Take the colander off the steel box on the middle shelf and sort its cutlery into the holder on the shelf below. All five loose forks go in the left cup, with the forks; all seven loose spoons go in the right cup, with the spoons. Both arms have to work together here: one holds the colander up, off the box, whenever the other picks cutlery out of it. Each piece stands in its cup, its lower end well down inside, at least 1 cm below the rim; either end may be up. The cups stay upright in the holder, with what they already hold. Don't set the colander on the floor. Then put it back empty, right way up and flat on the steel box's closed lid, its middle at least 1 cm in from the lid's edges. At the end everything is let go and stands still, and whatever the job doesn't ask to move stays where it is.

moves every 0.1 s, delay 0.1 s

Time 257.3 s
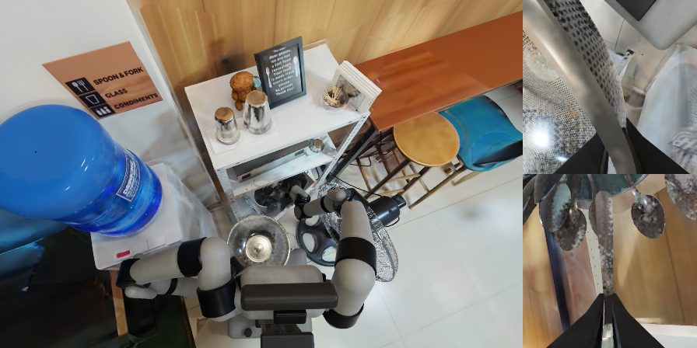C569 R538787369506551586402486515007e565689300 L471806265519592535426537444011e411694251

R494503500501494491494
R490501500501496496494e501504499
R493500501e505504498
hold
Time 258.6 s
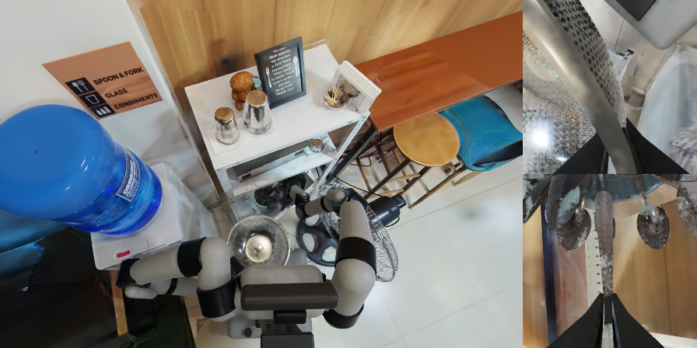C569 R536788369505549587401494509007e564690300 L471806265519592535426537444011e411694251

R500521500
R493521501e502525493
R493521501e504526491
R503523498
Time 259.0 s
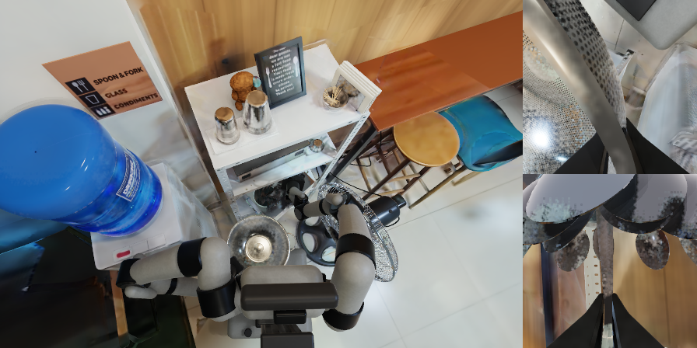C569 R534795370503549587401493508007e564697298 L471806265519592535426537444011e411694251

R510520499
R503515500
R498508499
R498504498
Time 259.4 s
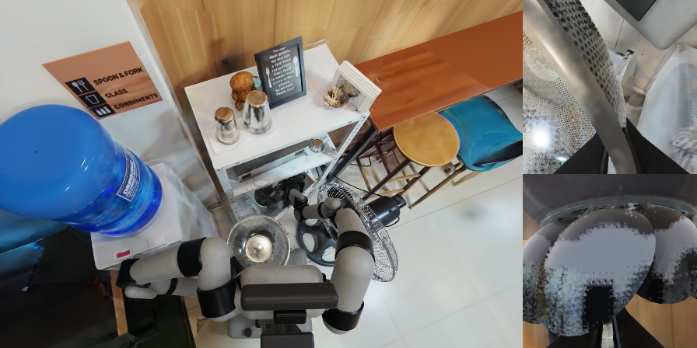C569 R537801370505549587401494509007e563704296 L471806265519592535426537444011e411694251

R499502499
R499502499
hold
hold
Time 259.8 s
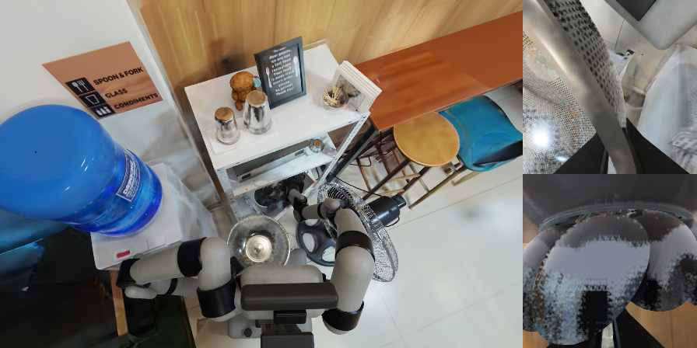C569 R537802370505549587401494509007e563704296 L471806265519592535426537444011e411694251

hold
hold
hold
R500500500500500500514
R500500500500500500509
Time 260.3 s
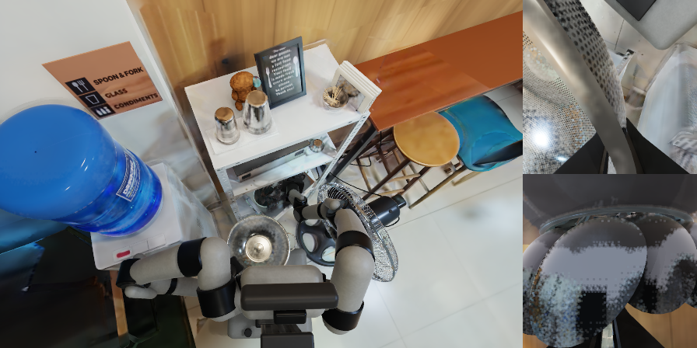C569 R536802369505549587401494509007e563704296 L471806265519592535426537444011e411694251

R500500500500500500506
R500498502
R500497503
R500497502
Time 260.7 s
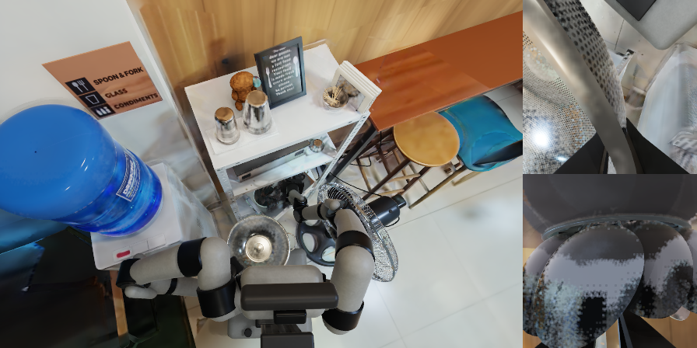C569 R536803369505550587401495509015e563705296 L471806265519592535426537444011e411694251

R500498502501500500514
R500499501500500500514
R500499501500500500508
hold
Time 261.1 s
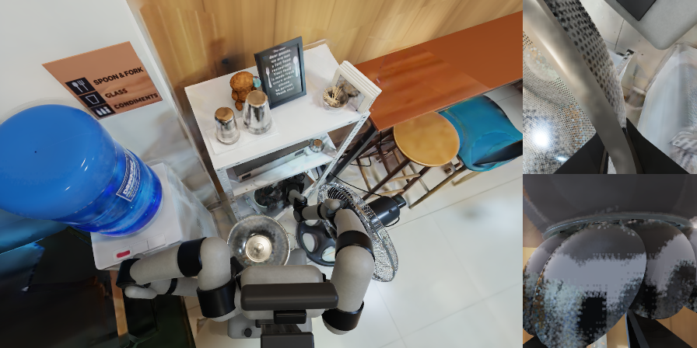C569 R537803369505550587401495509027e563705296 L471806265519592535426537444011e411694251

hold
hold
R499500500500500500515
R499500500500500500515
R499500500500500500509
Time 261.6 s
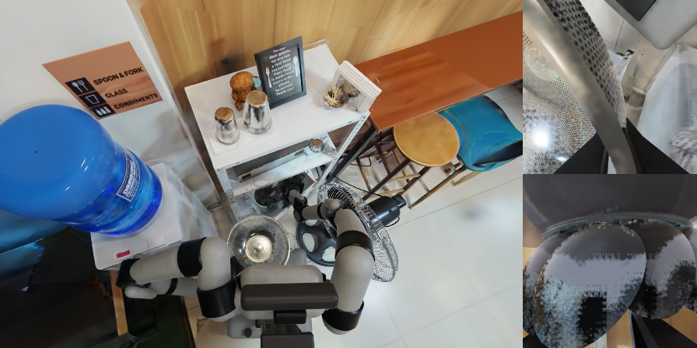C569 R537803369505550587401495509037e563705296 L471806265519592535426537444011e411694251

hold
hold
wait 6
R501498499499502497500
R501495499497503494500
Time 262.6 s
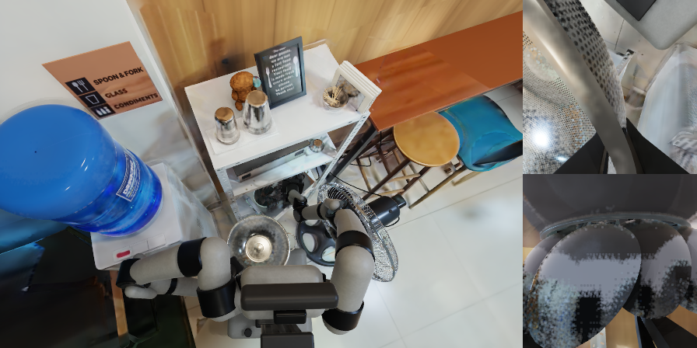C569 R537803369506550586401495510042e563704296 L471806265519592535426537444011e411694251

R498491500495504491500
R500487501494506489500
R501482498493508485500e502478508
R501479494491508483500e503476508
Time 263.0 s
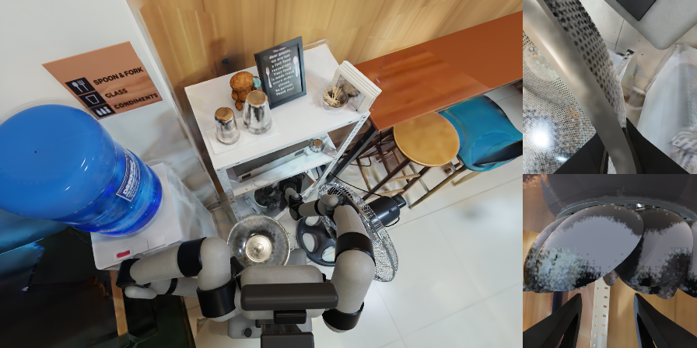C569 R537800368520554581402510517042e561698299 L471806265519592535426537444011e411694251

R503472482489508485500
R510465474488508486500
R510467469491503495500
R514472467494500502500e535469493
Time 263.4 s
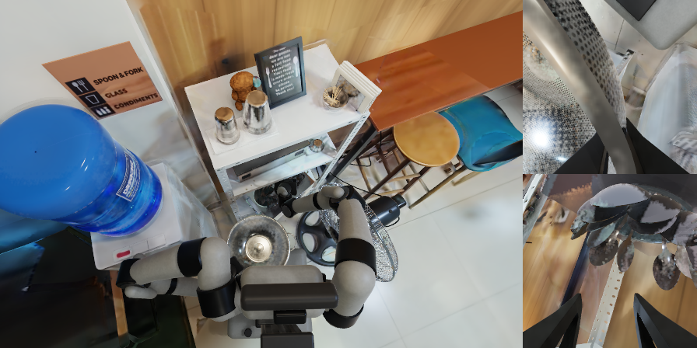C569 R534789358537561570407531522042e563685301 L471806265519592535426537444011e411694251

R519480471496500506500e540478488
R518483479498500507500
R510489491500499505500
R505494499
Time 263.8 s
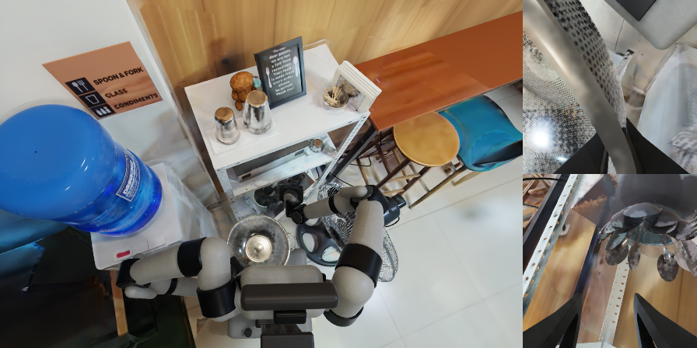C569 R538782347531569566405525519042e574676299 L471806265519592535426537444011e411694251

R504499501
R504499501
R504499501
R504499501
R503499501
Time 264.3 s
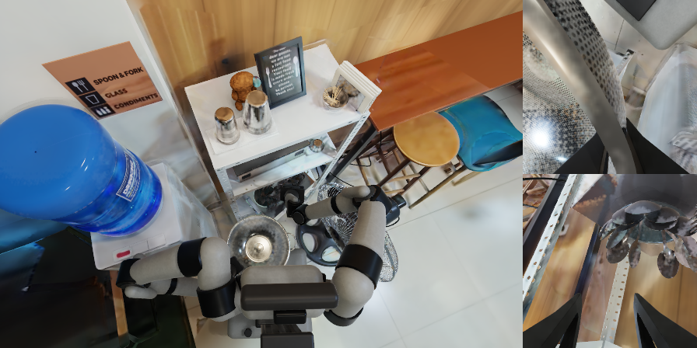C569 R539781347530569566405524519042e575675298 L471806265519592535426537444011e411694251

R502499501
hold
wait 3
R501494491499499504500
R502488482498498509500
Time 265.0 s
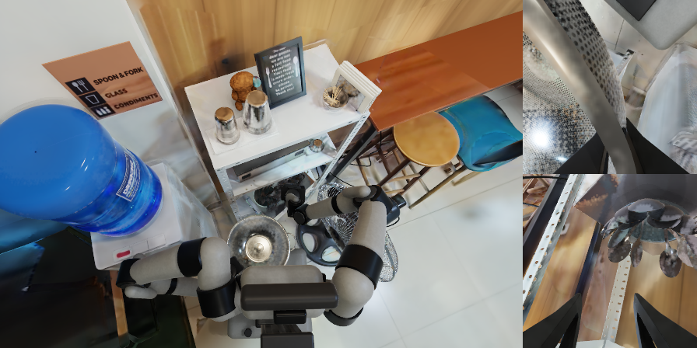C569 R539780347529569566404523519042e577674297 L471806265519592535426537444011e411694251

R505479477495498514500 L500495505500503500490
R507472478494498516500e541473468 L498489510500505500490
R511458484489501516500e543461458 L498483515501507500490
R512448490484504516500 L494481514500507501490
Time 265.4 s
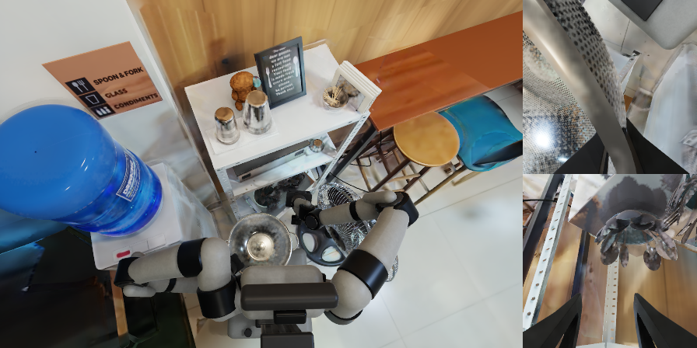C569 R540772336511580559401505513042e588664289 L473802268522591535424539448011e410691252

R518436505482507512500 L498477514500509501490
R521434512481507509500 L501473517501510501490
R530438515483506506500 L505469519501511501490
R539445515485505503500 L508466519500511502490
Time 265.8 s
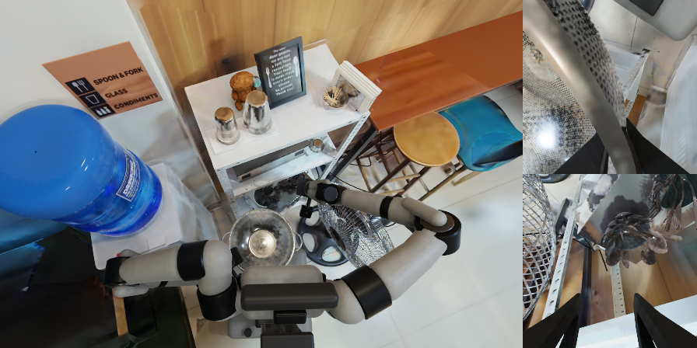C569 R546749336501594534402494520042e598647273 L474793274527591532418539458011e409679252

R549454511488504502500 L512462520500512502490
R552458509491503502500 L514459521501512501490
R555466505493503502500 L515457523502511501490
R555471504496502502500 L516457524501510502490
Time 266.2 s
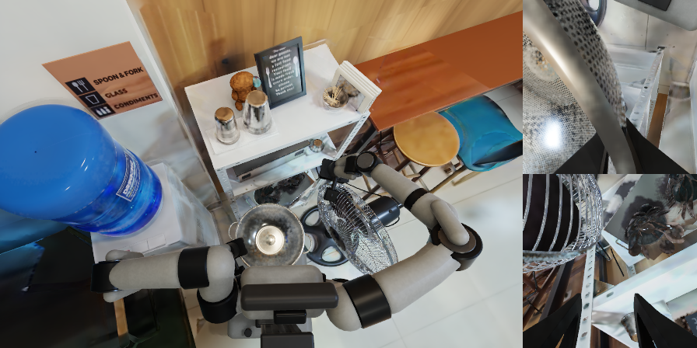C569 R565731341499598518403495524042e600640265 L481777281532591526412539474011e409667250

R548478501 L517455528501509501490
R542483500499500502500 L517455529500508501490
R533488499500499502500 L515456529500506501490
R528491500 L515456529500505501490e508478506
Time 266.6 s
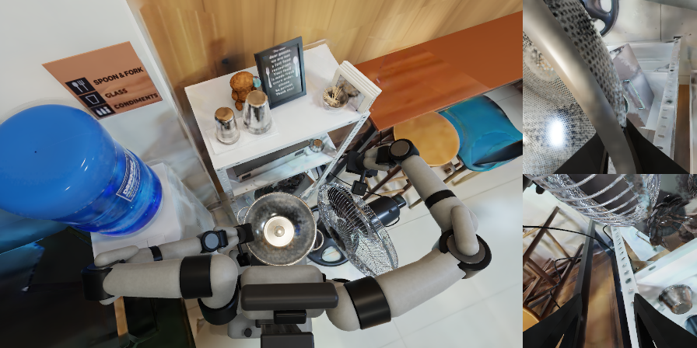C569 R584721342497599515403493525042e601639261 L488759293535591523409538486011e410658249

R515499497 L515456528500504501490e509478509
R505501499 L516455531502504501490
L514455533
L513457530500499501490
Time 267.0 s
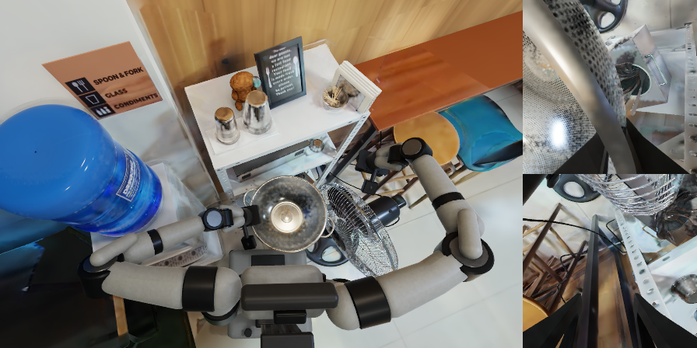C569 R590719342497599516403493525042e602639260 L494740305536591521408539490011e413650252

R498501500 L512457529499495501490
R498501500 L512456529499491501490e512480508
L511456527500485501490e513477504
L510454530502480501490
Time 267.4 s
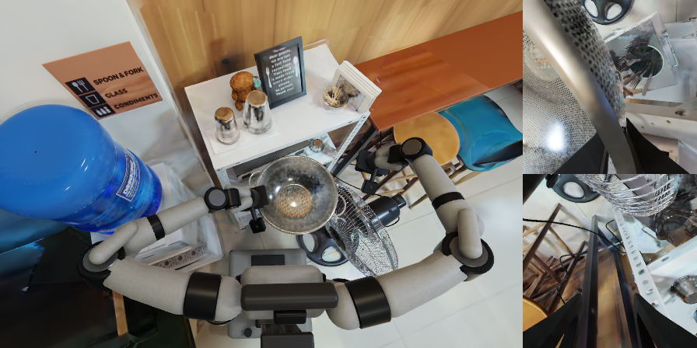C569 R590720342496599516403493525042e602639260 L500723316534591522409538481011e416645256

L507462524502478501490
L506472516500477501490
L503482509498477501490
L502485510500477501490e516482505
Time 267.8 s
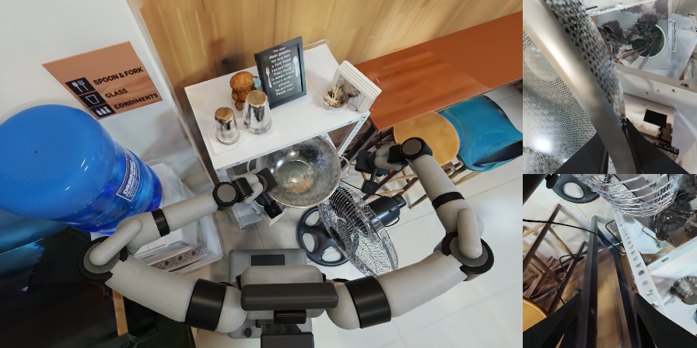C569 R590720342496599516403492525042e602639260 L502709324523592532420537454011e420639258

L500492507500477501490e520481507
L500495508500478502490
L499497509501479501490
L499502507500480501490
